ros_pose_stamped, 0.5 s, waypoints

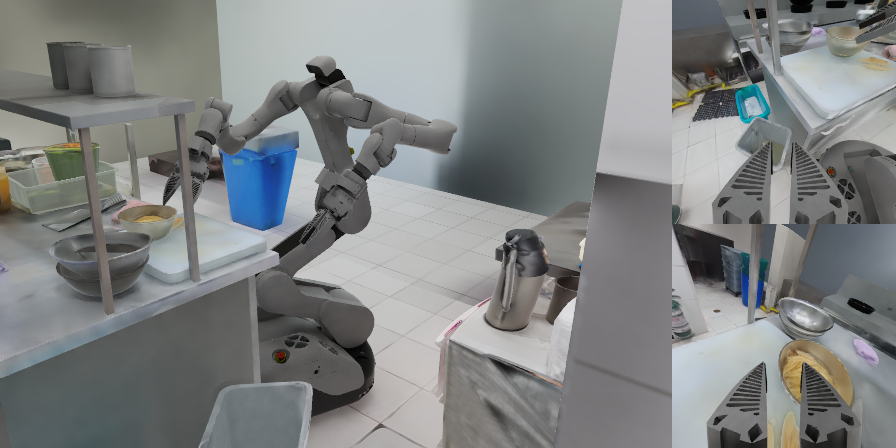R 461 238 132, 55 60 -58, 82 -49 28, 62. L 167 523 54, 67 -6 -74, -12 -99 -4, 34. Base. Camera 844 1947 683, -45 -83 -34, -88 48 0
right_pose: {position: {x: 0.4614, y: 0.2375, z: 0.1319}, orientation: {x: -0.741, y: -0.491, z: -0.444, w: 0.109}}
right_gripper: {position: 0.0620}
left_pose: {position: {x: 0.1668, y: 0.5227, z: 0.0539}, orientation: {x: 0.931, y: -0.064, z: 0.358, w: 0.005}}
left_gripper: {position: 0.0338}
base: {forward: 0.0000, left: 0.0000, turn_left: 0.000}

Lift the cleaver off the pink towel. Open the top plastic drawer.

right_pose: {position: {x: 0.4603, y: 0.1479, z: 0.1305}, orientation: {x: -0.747, y: -0.274, z: -0.593, w: 0.123}}
right_gripper: {position: 0.0635}
left_pose: {position: {x: 0.0053, y: 0.6145, z: 0.0010}, orientation: {x: 0.954, y: 0.018, z: 0.292, w: -0.066}}
left_gripper: {position: 0.0346}
base: {forward: -0.0001, left: 0.0000, turn_left: 0.000}
